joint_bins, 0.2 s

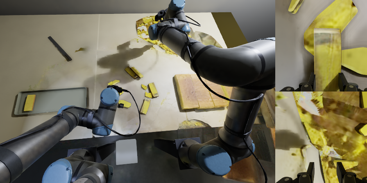R joints -75 -133 -71 -52 86 -19, 828 -253 103, 29 0 -96, 53 -83 17, 39. L joints -105 -92 -144 -28 99 0, 324 139 23, 14 10 -98, -24 -96 -13, 39. Camera 130 20 765, 36 -7 -93, -8 -100 4

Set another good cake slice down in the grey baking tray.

135 142 106 130 128 130 116 128 133 129 123 128 128 1
